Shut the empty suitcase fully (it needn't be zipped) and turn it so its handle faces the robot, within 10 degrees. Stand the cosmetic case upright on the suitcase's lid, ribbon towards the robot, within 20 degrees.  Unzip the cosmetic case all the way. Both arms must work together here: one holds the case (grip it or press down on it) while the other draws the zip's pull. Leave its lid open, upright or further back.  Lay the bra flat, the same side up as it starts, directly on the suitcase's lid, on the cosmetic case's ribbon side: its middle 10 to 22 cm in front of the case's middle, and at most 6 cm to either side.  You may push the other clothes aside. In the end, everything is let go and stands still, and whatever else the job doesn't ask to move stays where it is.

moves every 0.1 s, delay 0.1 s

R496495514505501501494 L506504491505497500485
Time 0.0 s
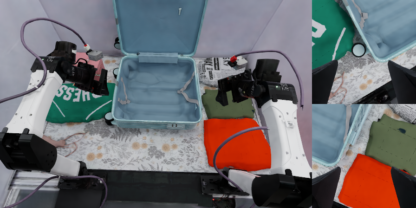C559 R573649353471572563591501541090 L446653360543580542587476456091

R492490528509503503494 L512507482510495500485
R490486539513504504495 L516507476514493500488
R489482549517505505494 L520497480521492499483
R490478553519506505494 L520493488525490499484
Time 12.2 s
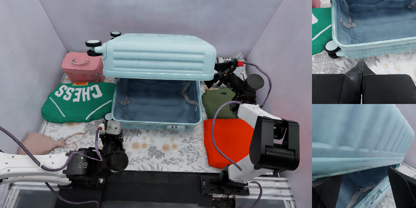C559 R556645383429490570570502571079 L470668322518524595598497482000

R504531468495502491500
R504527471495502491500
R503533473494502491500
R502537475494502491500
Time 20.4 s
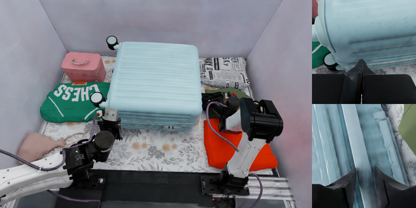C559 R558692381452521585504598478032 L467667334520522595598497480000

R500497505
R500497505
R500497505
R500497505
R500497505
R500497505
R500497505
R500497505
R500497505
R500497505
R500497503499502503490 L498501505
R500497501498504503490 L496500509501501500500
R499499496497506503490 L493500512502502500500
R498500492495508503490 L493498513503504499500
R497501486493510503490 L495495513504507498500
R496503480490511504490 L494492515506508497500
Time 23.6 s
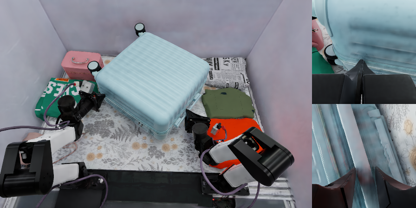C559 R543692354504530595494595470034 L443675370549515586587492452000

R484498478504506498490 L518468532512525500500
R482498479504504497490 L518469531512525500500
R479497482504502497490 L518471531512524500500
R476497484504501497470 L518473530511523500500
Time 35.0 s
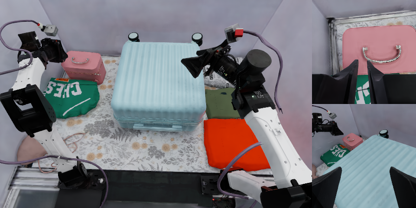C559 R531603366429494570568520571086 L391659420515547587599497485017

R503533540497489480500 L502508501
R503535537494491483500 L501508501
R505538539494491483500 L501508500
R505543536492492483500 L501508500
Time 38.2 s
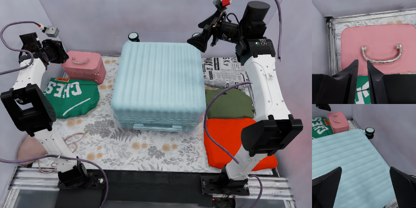C559 R535604392416513553551486585086 L391661420516547587599496484017

R500495498
R500494498
R500494498
R500495499
R500497501
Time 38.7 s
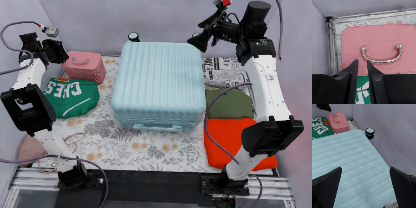C559 R535603391416513553551485585086 L391661420516547587599496484017

R499500502
R499500502
R499501502
hold
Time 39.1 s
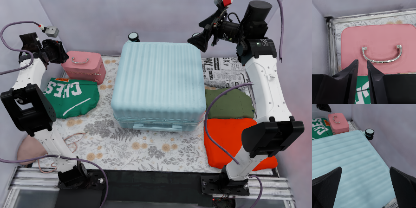C559 R535602391416512553551485585086 L391661420516547587599496484017

hold
R499502501
R500502501
R500502501
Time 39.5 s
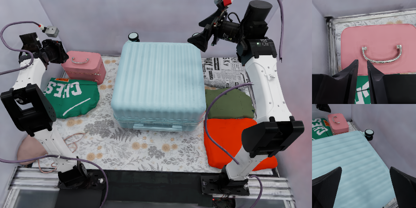C559 R535602391416512553551484585086 L391661420516547587599496484017

R500502501 L500503506500497500500
R500502501 L501508512500495500500
R500502501 L501511518500493501500
R500502501 L501515524500492500500
L503519526499493500500
R500502501 L501517526500492500500
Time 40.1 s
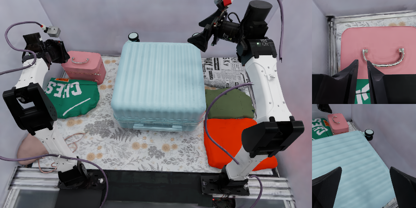C559 R535602391416512553551484584086 L392664423512548587599496489017

R500502501 L497507520502493501500
R500502501 L496502516503495501500
L496500514504496501500
L497500512504497501500
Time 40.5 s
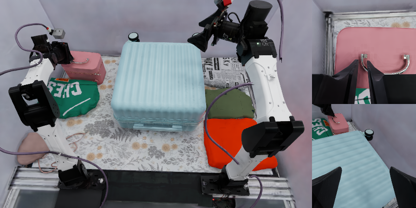C559 R535602391416512553551484584086 L392669426509550586600496493017

L498505511503498501500
L499509510
L500513509
L500518507
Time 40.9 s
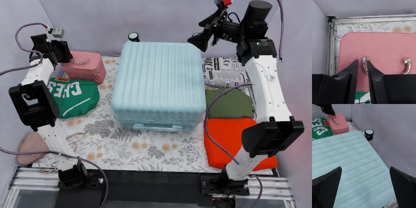C559 R535602391416512553551484584086 L392668427507547588600497493017

L501521506
L501521506
L501517507
L501513507
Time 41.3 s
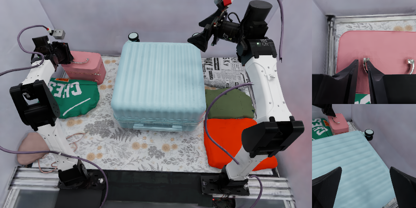C559 R535602391416512553551484584086 L392671428507548588600497493017

L501510506
L501510505
L501510505
L501510504
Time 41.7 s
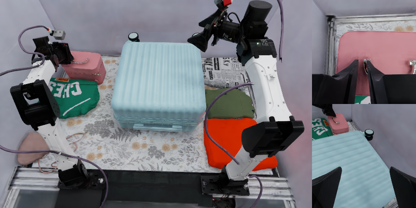C559 R535602391416512553551484584086 L391671428507547588600497494017

L501508503
L500505501
L499503499
L500503499
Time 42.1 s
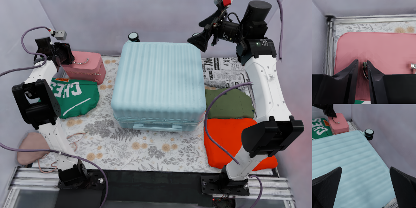C559 R535602392416512553551484585086 L392673429506547588600497494017

L500503499
L500503499
L500503499
L500503499
L500503499
L500503499
L500503499
L500503499
L500503499
L500503499
L500502499
L500502499
L500503499
L500502499
L500502499
L500502499499500500483
L500502499499500500483
L500502499499500500489
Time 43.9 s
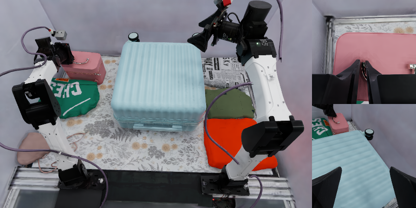C559 R535602392416512553551485585086 L392673430507547588600496494008

L497502498
L497502498
L497502498
L497502498
L498502498
L497502498
L497502498
L497502498
L497502498
L497502498
L497502498
L497496498
L497489498
L497481498
L498472497
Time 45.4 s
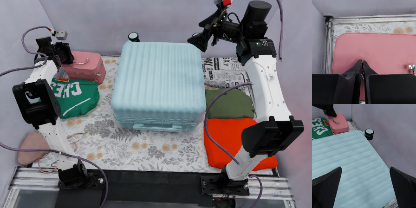C559 R535602392416512553551485585086 L393673430507547588600496494005

L497460495
L497448494
L497436493504500501497
L498424494507501502497
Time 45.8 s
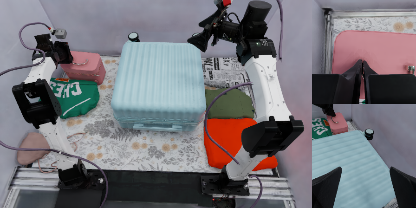C559 R535602392416512553551485585086 L393672427506555583600494496004

L497426498511501503497
L497415497514501503497
L497422500516501503497
L497423502516501504497
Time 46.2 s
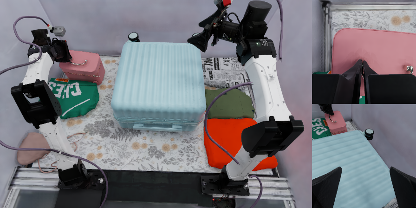C559 R535602392416512553551485585086 L393669424507561579600493496004

L497425505518501504497
L497425507519501505497
L496426508520502505497
L496426508520502505497
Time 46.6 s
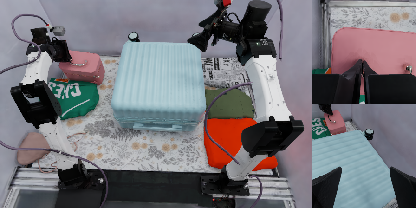C559 R535602392416512553551485585086 L394668423508563578600492497004

L496428508520502505497
L497418500518502504497
L499428498516502504497
L502442498513502503497
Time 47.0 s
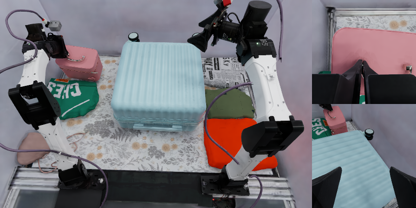C559 R535602392416512553551485585086 L392658424506556583600495496004

L504468498508502501497
L505488500504502500497
L504498502
L503499502
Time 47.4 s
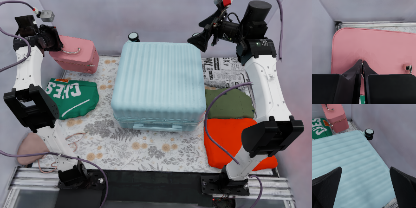C559 R535602392416512553551485585086 L392646423505549587600497496004

L503500502
L502499502
L502500502
L502499501
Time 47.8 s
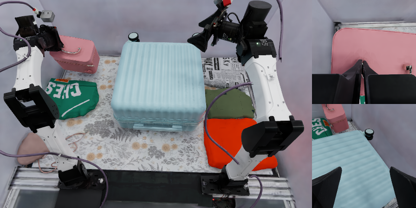C559 R535602392416512553551485585086 L392646423506549587600496495004

hold
L501498500
L500496500
L500496500
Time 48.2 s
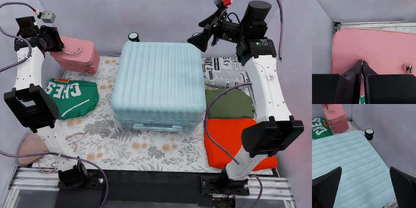C559 R535602392416512553551485585086 L392647424506549587600496495004

L500496499
L501496499
L500497499
L500498499
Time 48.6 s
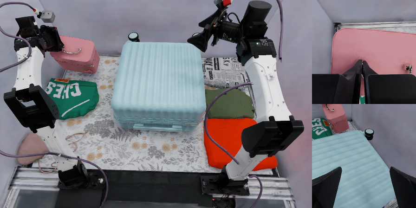C559 R535602392416512553551485585086 L392647424506548587600497495004

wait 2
L500502501
L500502501
L500502501
L500502500
L499502500
L502487489
L505471477499499500497
L509457466499498499497
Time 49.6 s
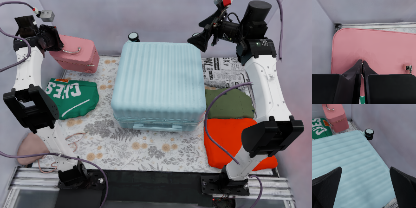C559 R535602392416512553551485585086 L392645423506548588600497495004

L512444458
L511436456501497500497
L509437456501496500497
L512446457499496500497
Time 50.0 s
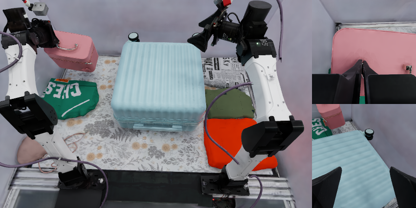C559 R535602392416512553551485585086 L396630413506546589600497495004

L514457458497496499497
L521466461496495499497
L526471463496495499497
L532472465497495499497
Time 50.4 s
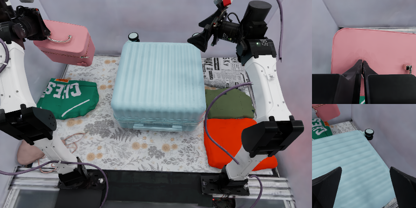C559 R535602392416512553551485585086 L399611402504542591600497497004

L537468467498495499497
L538472473499495499497
L536478477500494500497
L526493484498494500497
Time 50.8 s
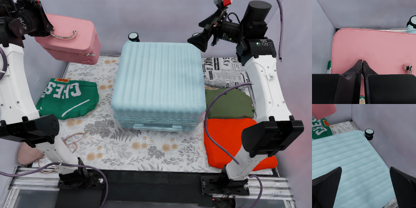C559 R535602392416512553551485585086 L412599393505539592600497496004

L526504491496493500497
L527512499496492500497
L527517505495492500497
L531518507496492500497
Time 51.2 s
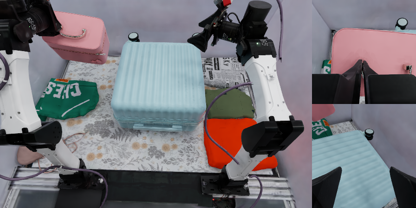C559 R535602392416512553551485585086 L424595387505538593600497496004

L531510509500491501497
L527507508501491502497
L528502508503490502497
L530498509505490502497
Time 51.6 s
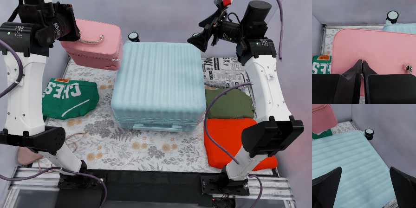C559 R535602392416512553551485585086 L438599386505541591600496496004

L526498509505490502497
L529500509504490501497
L530501509504490501497
L527501511504489502497
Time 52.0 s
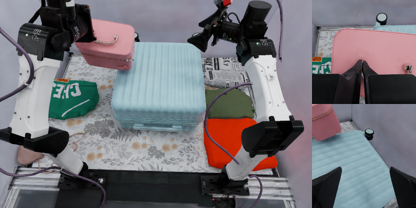C559 R535602392416512553551485585086 L450598384505539592600497496004

L531502513504489502497
L534503516504489502497
L530506517503489502497
L533509516503489503497
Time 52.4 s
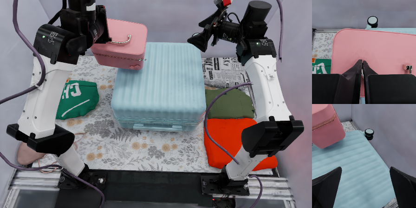C559 R535602392416512553551485585086 L463596383504535594600496497004

L534512514503489503497
L525510513503489504497
L528511513504489503497
L530509515506489503497
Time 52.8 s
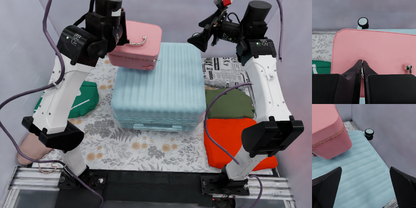C559 R535602392416512553551485585086 L475597383504533594600496497004

L522507515506488503497
L526507514507490503497
L525507514507490502497
L523506513507489502497
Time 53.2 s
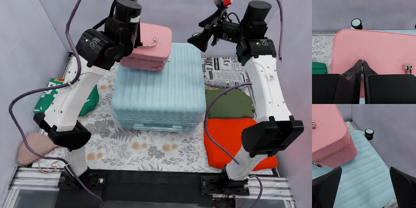C559 R535602392416512553551485585086 L484599383503530595600497498004

L517508514505489503497
L516511514504490503497
L512511513503490503497
L510508510504490503497
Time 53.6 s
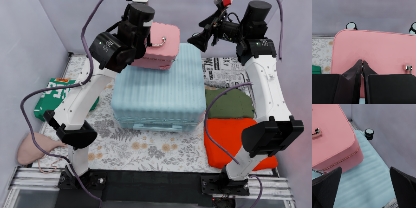C559 R535602392416512553551485585086 L491599384502527596600497499004

L510507510504491503497
L510509509503491503497
L509509510503491503497
L509509510503491503497
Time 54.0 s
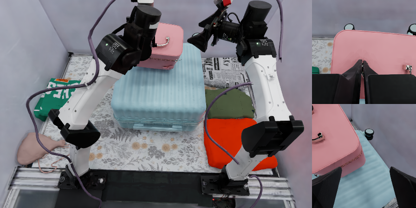C559 R535602392416512553551485585086 L495599384501524597600496500004

L509511509502491504497
L506510508502491504497
L503510508502492504497
L499513506500492505497
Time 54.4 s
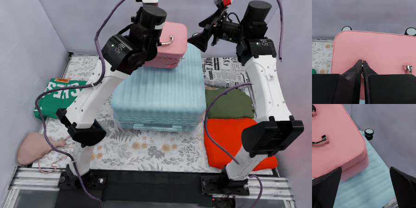C559 R535602392416512553551485584086 L498598384500522598600495501004

L499513506500492505497
L498508504501493504497
L498507503501493504497
L498507504501493503497
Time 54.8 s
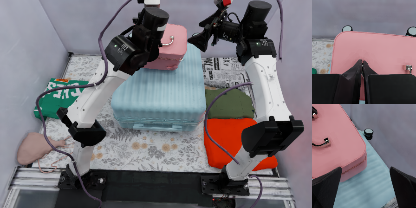C559 R535603392416512554552484584086 L498600385499522598600496502004

L497507504500494503497
L497507504500495503497
L498507504499497503497
L499504502
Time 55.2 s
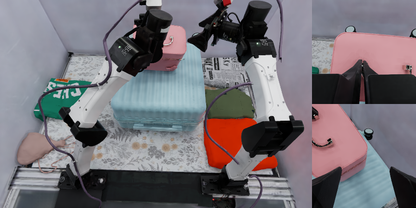C559 R535603392416512554552484584086 L498601386494521598600498507004

hold
L499498500
L498497499
L498497498
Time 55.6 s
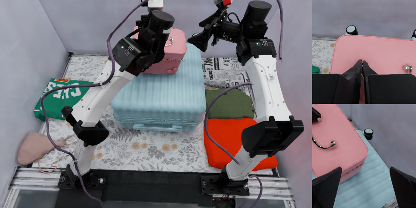C559 R535603392416512554552484584086 L498601387493520598600498508004

L497502498
L497502498
L497502498
L498502498
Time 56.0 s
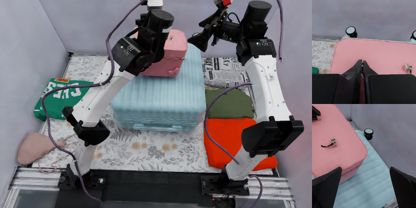C559 R535603392416512554552484584086 L498601386493520598600498508004

L498501498
L498500498
L499499499
L499498499
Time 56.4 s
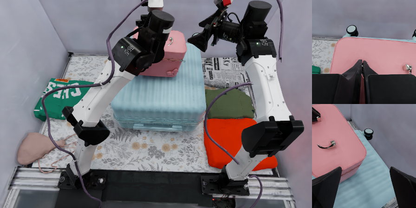C559 R535603392416512554552484584086 L498602386492522597600501508004

L500496498
L500496498
L500494498
L499494499
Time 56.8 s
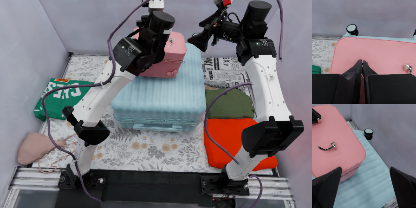C559 R535603392416512554552484584086 L498603386492522597600501508004

L499495499
L499495499
L499495499
L499495499
L499496499
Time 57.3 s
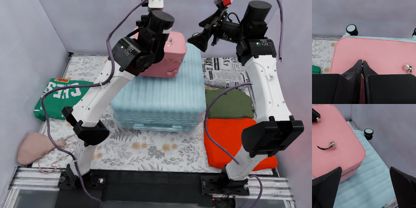C559 R535603392416512554552484584086 L498602386493522597600501507004

L500497500
hold
hold
L501502501
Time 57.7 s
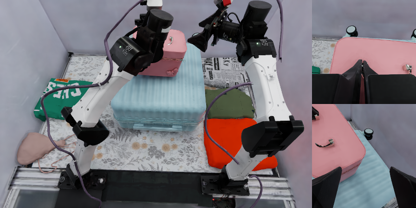C559 R535603392416512554552484584086 L497600386493521598600499507004

L501505501
L501505501
L501507512500500501497
L502509521502500501497
L503511528
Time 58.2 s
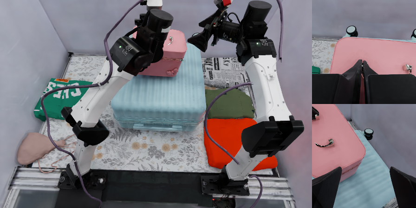C559 R535603392416512553552485584086 L498601386493521598600500507004

L503513534
L501511529
L504516527500500498497
L506523522498500499497
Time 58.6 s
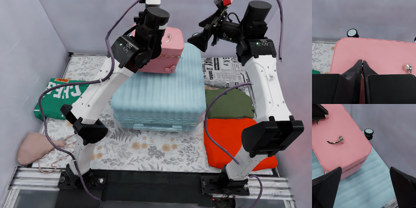C559 R535603392416512553552485584086 L496602392493520598600500508004

L505525516495501499497
L502524512494501499497
L499526511493500499497
L497527510493500499497
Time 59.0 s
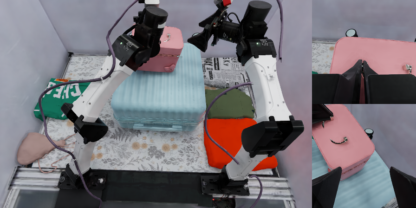C559 R535603392416512553552485584086 L496605394494522597600499507004

L497526509493500499497
L497527507493500500497
L497527505492501501497
L497528504491501502497
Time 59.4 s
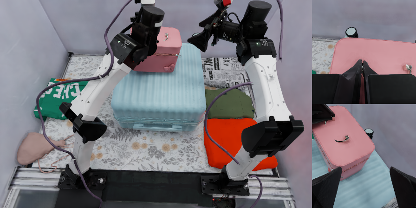C559 R535603392416512553552485584086 L494606396493524597600496508004

L497528504490501503497
L498528503491501503497
L499527502491501504497
L500526504492500505497
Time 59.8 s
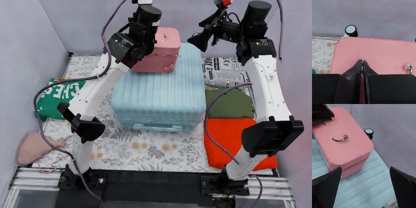C559 R535603392416512553552485584086 L493607396495526596600494507004

L500526504493500505497
L500526503493500505497
L501526504493500505497
L501524504493500505497
